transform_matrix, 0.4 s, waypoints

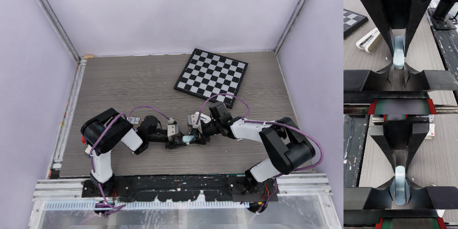R 201 -60 39, -4 86 -51, 100 4 -2, 29. L 200 -31 23, 2 -97 -26, -100 -1 -2, 29. Camera -176 -5 948, 48 3 -87, -1 -100 -4
right matrix: -0.004 0.999 -0.039 0.201 0.507 0.035 0.861 -0.060 0.862 -0.016 -0.507 0.039; gripper: 0.029
left matrix: -0.016 -1.000 0.017 0.200 -0.260 -0.012 -0.966 -0.031 0.965 -0.019 -0.260 0.023; gripper: 0.029

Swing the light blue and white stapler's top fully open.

right matrix: -0.046 0.998 -0.034 0.206 0.442 0.051 0.896 -0.066 0.896 0.026 -0.443 0.074; gripper: 0.024
left matrix: 0.012 -1.000 0.014 0.198 -0.281 -0.017 -0.960 -0.028 0.960 0.007 -0.281 0.017; gripper: 0.015
